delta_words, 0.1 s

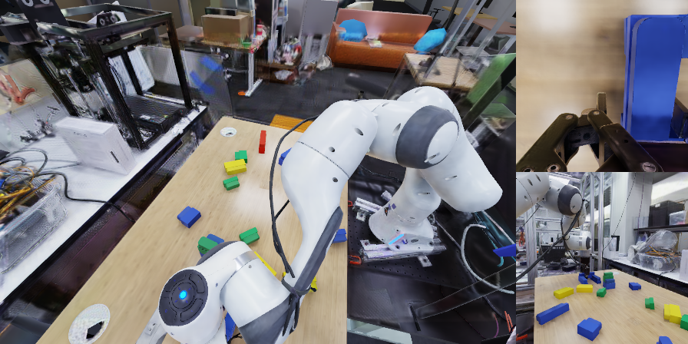R -90 675 70, 0 100 -1, 33 1 94, 59. Camera 696, 3 72 69, 100 -4 0

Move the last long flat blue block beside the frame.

R right 1 up 7 away 1 tipaway 0 close 1
